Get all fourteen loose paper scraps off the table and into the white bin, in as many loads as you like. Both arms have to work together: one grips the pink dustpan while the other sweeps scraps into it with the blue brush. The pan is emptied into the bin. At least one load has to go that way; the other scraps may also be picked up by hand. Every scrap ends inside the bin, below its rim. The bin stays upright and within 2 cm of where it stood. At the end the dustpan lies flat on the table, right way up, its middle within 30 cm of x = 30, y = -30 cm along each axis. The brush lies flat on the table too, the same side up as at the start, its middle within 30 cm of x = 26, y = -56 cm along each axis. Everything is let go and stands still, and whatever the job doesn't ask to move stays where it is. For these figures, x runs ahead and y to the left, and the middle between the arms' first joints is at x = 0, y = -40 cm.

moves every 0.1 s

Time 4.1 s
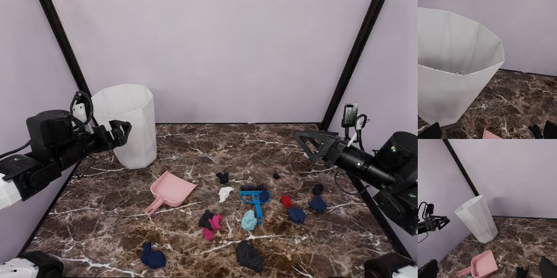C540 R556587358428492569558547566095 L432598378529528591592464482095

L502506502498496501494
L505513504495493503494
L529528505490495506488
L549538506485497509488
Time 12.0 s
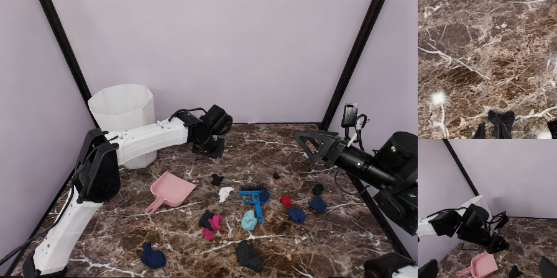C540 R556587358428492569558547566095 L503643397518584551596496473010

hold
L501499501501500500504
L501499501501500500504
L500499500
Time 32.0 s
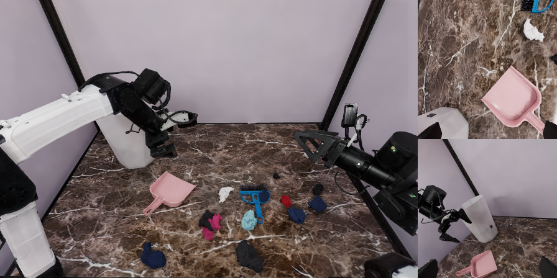C540 R556587358428492569558547566095 L471613378535589530521524405094

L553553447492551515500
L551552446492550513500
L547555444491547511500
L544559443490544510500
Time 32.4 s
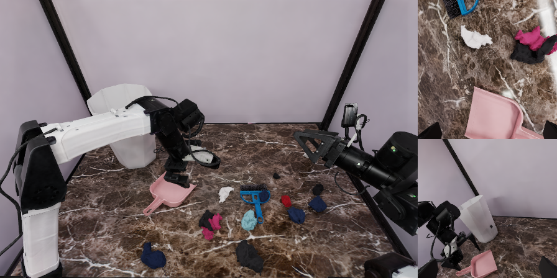C540 R556587358428492569558547566095 L487635361526596505467514406094

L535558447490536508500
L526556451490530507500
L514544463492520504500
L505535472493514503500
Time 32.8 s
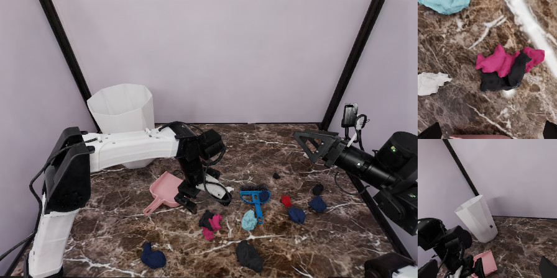C540 R556587358428492569558547566095 L494651349516598492443503418094

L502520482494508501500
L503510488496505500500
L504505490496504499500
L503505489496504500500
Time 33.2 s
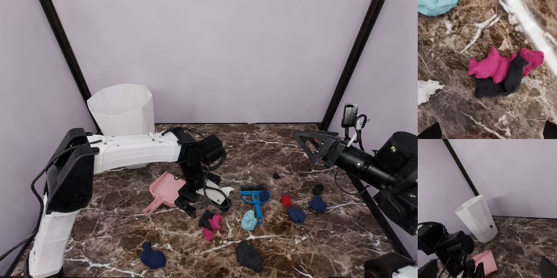C540 R556587358428492569558547566095 L494653348516598492441503420094

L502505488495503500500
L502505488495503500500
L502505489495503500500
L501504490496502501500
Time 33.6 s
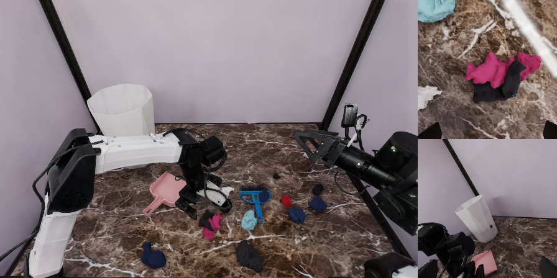C540 R556587358428492569558547566095 L495654346517598489439501421094

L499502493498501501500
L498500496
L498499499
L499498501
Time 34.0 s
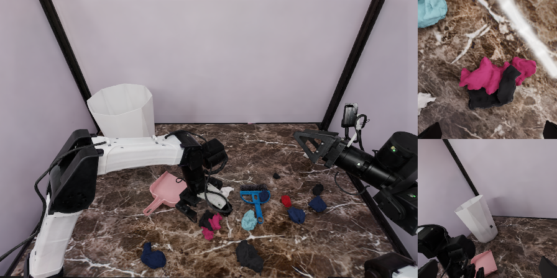C540 R556587358428492569558547566095 L495655345516598487438500421094

L499497502
L500497502
L499497502
L500497502
L500497502
L500497502
L500497501
L505506503501500498500
L510514504502500496500
L509528500501500497500
L506541495499500500500
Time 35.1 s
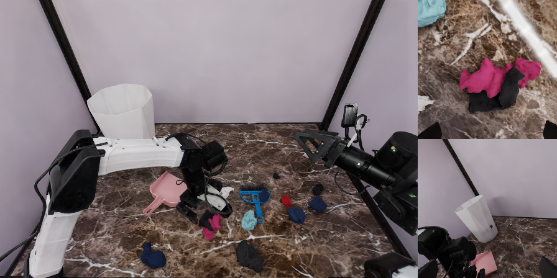C540 R556587358428492569558547566095 L495658345517598488438501421094

L506540494
L507536495
L507528497
L505522499499500499500
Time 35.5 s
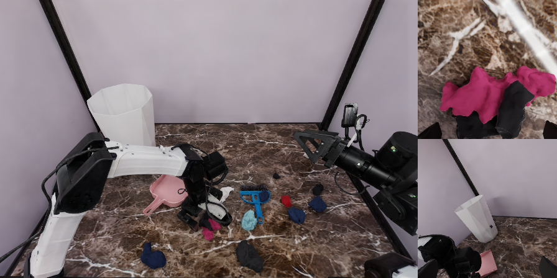C540 R556587358428492569558547566095 L495666343516598487438499422094

L505518499499500499494
L503518498498500500494
L501516497498500501488
L501514497498500501488
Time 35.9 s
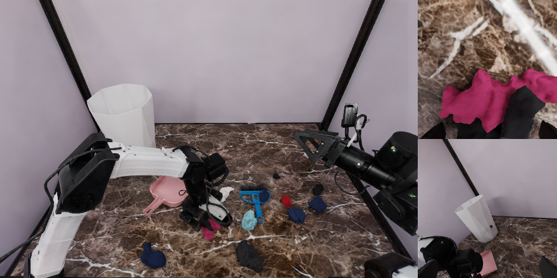C540 R556587358428492569558547566095 L496668344516598487438500422084

L501512497498500501488
L501511497498500501488
L501511497498500501488
L501509497498500500488
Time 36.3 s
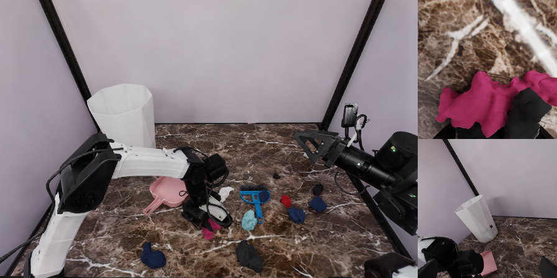C540 R556587358428492569558547566095 L496669344516598487438499422066

L501506497499500500488
L500505497498500501488
L498505497498500501488
L498505497499500501488
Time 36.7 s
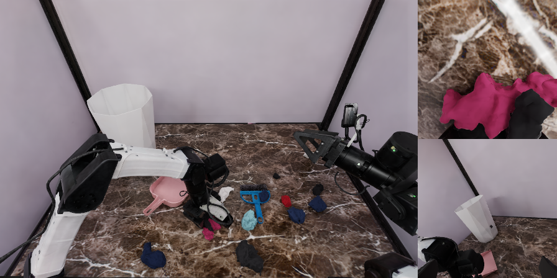C540 R556587358428492569558547566095 L496669344517598487438500422060

L495505495498500503494
L493505493497499504494
L488496493496496506494
L485488494495492508504
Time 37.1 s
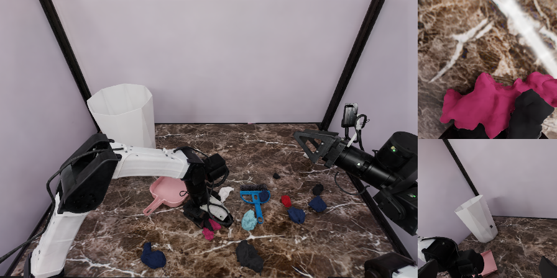C540 R556587358428492569558547566095 L496669344517598486439499421060

L482465505497483507500
L480442516499474506500
L480423532503467501500
L481407547509462495500
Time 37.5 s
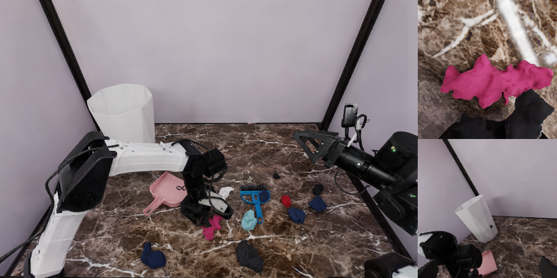C540 R556587358428492569558547566095 L492662345513598484457491410060

L481411547511467493500
L483423540511473493500
L488448524509484496500
L491467514506490499500
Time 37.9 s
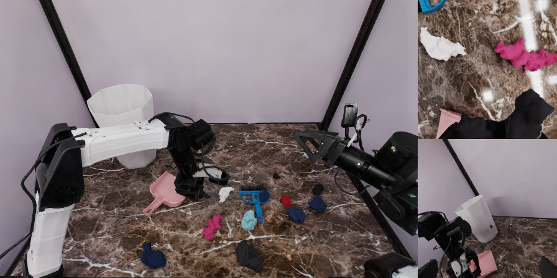C540 R556587358428492569558547566095 L490646355521597493478498402060

L493475509506495500500
L495475510507496499500
L496474512507497498500
L497474512507498498500
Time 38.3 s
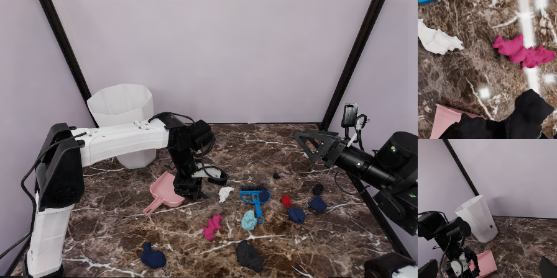C540 R556587358428492569558547566095 L488646354519598492481496402060

L498475511507498497500
L498480508506499497500
L497488504503499498500
L498498502
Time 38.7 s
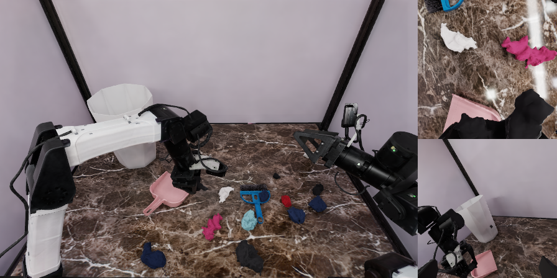C540 R556587358428492569558547566095 L488638357522597499483503402060

L499505500
L500507500
L501507499
L501507499
L501506499
L501506499
L501506499
L501506499
L501505499
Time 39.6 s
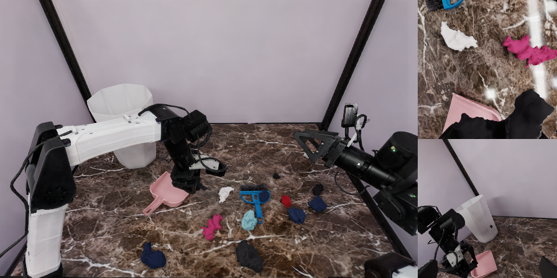C540 R556587358428492569558547566095 L488639357522598499483503401060

L501503499
hold
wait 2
L496493504500499500500
L492486508499497501500
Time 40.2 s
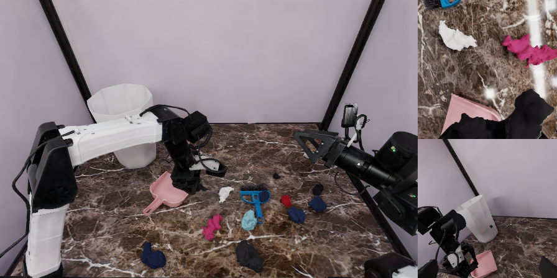C540 R556587358428492569558547566095 L487639357521598499483502401060

L486464528504489496500
L482445546509482490500
L473431557513474485500
L467420559516468482500
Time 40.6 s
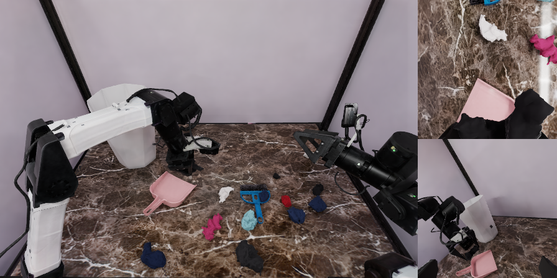C540 R556587358428492569558547566095 L482629371527596508501508400060

L461409554519464478500
L460400552523461475500
L455399550524459473500
L451402549523457471500
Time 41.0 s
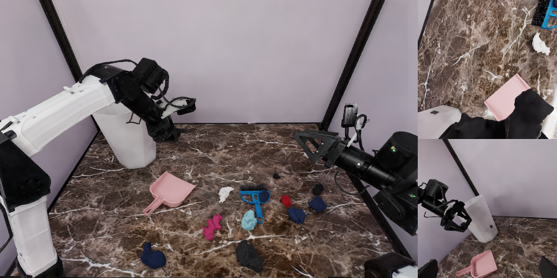C540 R556587358428492569558547566095 L469605386538585535539520410060

L444410548521455470500
L439416547519453469500
L433430548516453470500
L429444549513453472500
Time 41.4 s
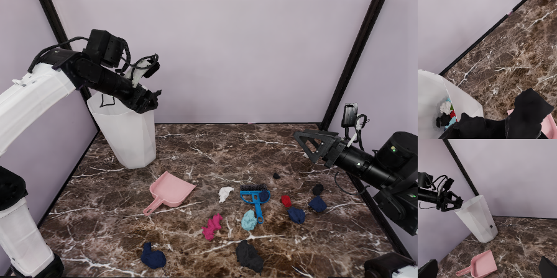C540 R556587358428492569558547566095 L451586399536569563577515439060

L428472554508457478500
L429494557504461482500
L439512554501469488500
L449526551498475493500
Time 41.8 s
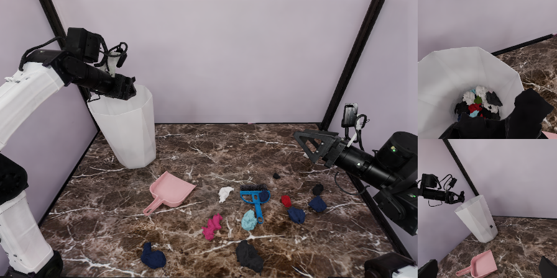C540 R556587358428492569558547566095 L430589414520567571596502471060

L465521537499483497500
L476508526501488498500
L486489516505493499536
L491478511508495499536
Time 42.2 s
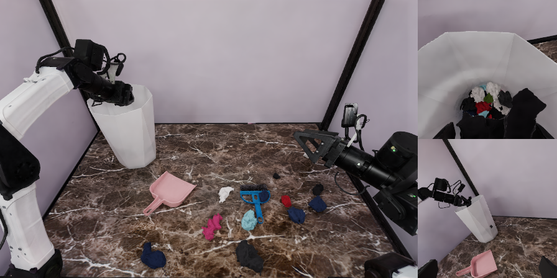C540 R556587358428492569558547566095 L424598420515572568598499480068

L493478507507496500526
L494482505506496500500
L498479497505498501500
L502478488503499501500
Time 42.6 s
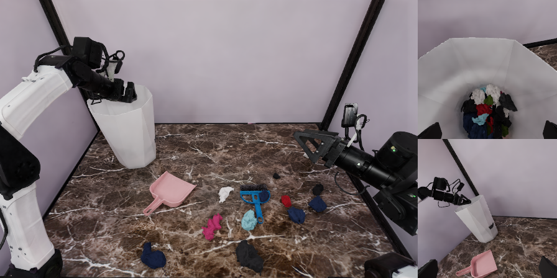C540 R556587358428492569558547566095 L423596421515571569598499480094

L512468467503504502500
L521455448503508503500
L530451426502514504494
L533455411501519506494
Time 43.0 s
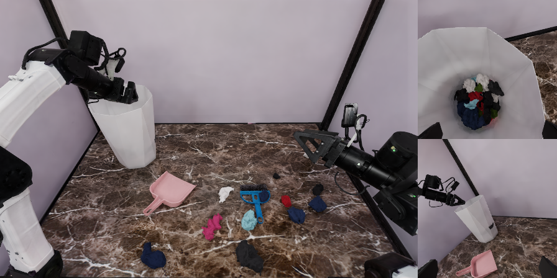C540 R556587358428492569558547566095 L430589408519573566596500472091

L529481407495522510488
L525508409489525514488
L522532416484528517488
L520546421482531519494
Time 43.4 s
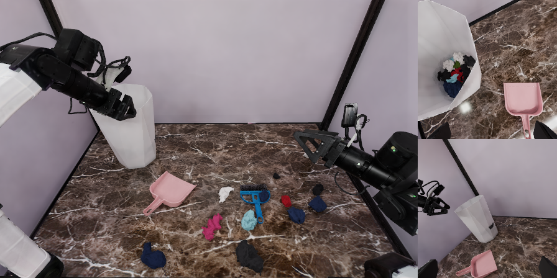C540 R556587358428492569558547566095 L439589381526581553586506449076

L519551425483535519500
L520550427484538518500
L522549429487543516500
L524549431490546514500
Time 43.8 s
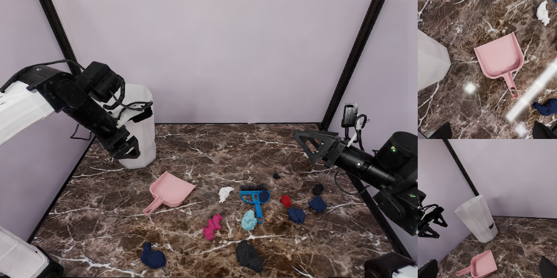C540 R556587358428492569558547566095 L445604362524592530565507424075

L527552433493550511500
L529551434495553508500
L531551438499555504500
L533551442501556500500
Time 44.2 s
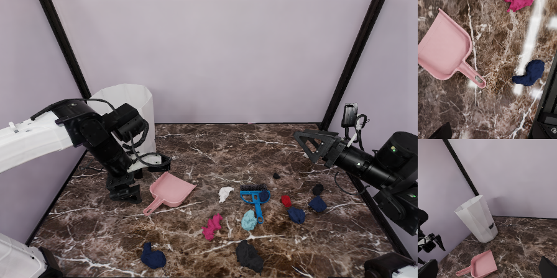C540 R556587358428492569558547566095 L453625338520598504513501401075

L531554443503555497500
L529556444503553495500
L520556449502544495500
L513554455501536495500
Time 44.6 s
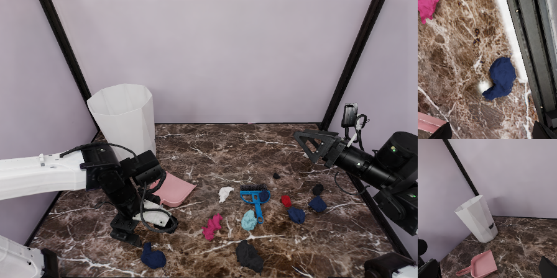C540 R556587358428492569558547566095 L457644319516598491464497407075

L506541471500523496500
L504530482500515496500
L505514493500508496500
L505508495500505496500
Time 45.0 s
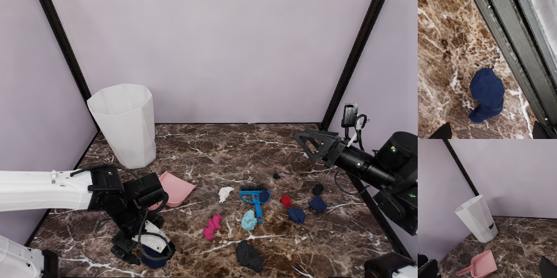C540 R556587358428492569558547566095 L457653314515598489452497412075

L503504496500503498500
L501503495499503499500
L500503494
L499503494
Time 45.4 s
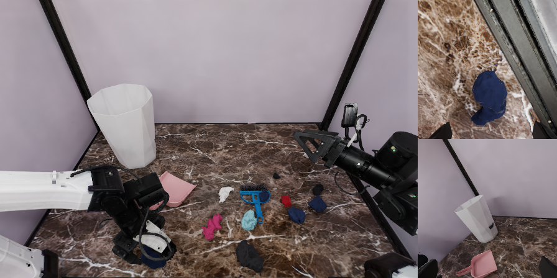C540 R556587358428492569558547566095 L458653314517598489451499413075

L499503495
L499503496
L500501498
hold
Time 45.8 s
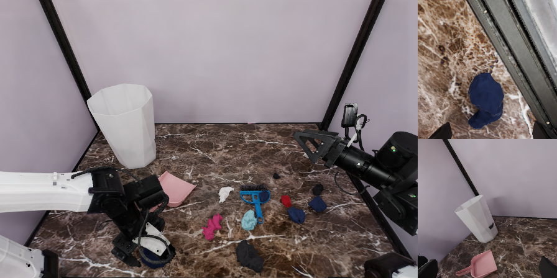C540 R556587358428492569558547566095 L458654313517598488449498414075

hold
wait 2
L508509505502500496500
L516517509504500493500
L512532506503501496500
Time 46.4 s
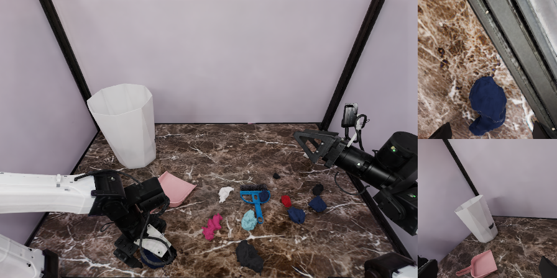C540 R556587358428492569558547566095 L459658313518598488449499414075

L507541502501501499500
L505534501
L505523502
L508510505502500497500
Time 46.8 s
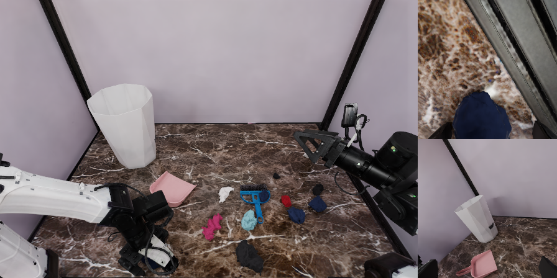C540 R556587358428492569558547566095 L458669312516598487448497415075

L508505505502500497500
L504505503501500499494
L502506502501500500494
L501506501500500500488
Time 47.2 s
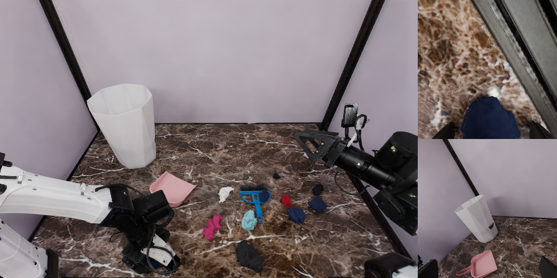C540 R556587358428492569558547566095 L460669313518598488448499415068

L499505500500500501488
L498505499499500501488
L497505499499500502488
L496504499499500502488
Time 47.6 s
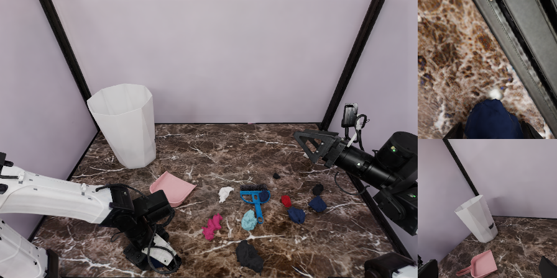C540 R556587358428492569558547566095 L461669313519597488448500415053

L496504499500500502488
L496503499500500502488
L495503499500500502488
L495503499500500502488
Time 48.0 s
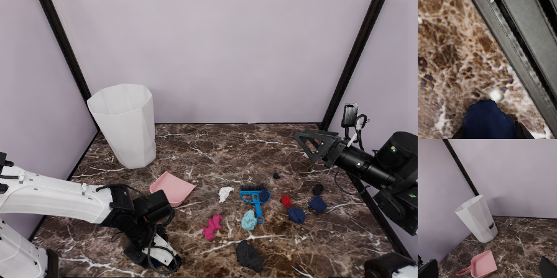C540 R556587358428492569558547566095 L461669313520597488448500415041

L495503499500500503494
L492504498499500504494
L488504496498500506494
L489496498498498506504
L490488501498496506500
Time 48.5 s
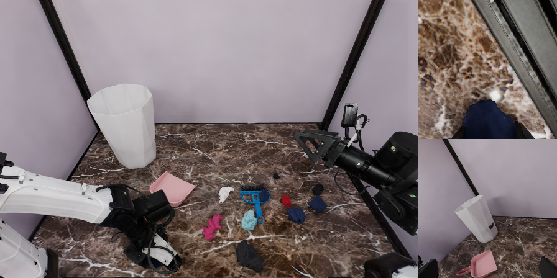C540 R556587358428492569558547566095 L461669313519597488448500415041

L499468515501490502500
L509449528503484497500
L524430546508479489500
L532420558512476483500
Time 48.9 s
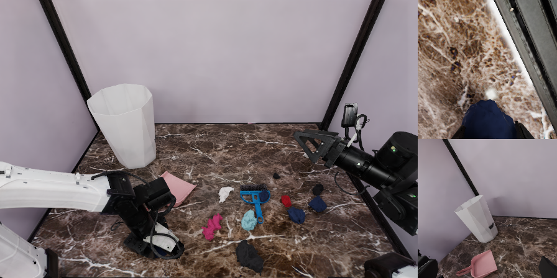C540 R556587358428492569558547566095 L463659319522597490457500410041

L525430551511479485500
L517444541509482489500
L507464526506488494500
L503474517505491496500
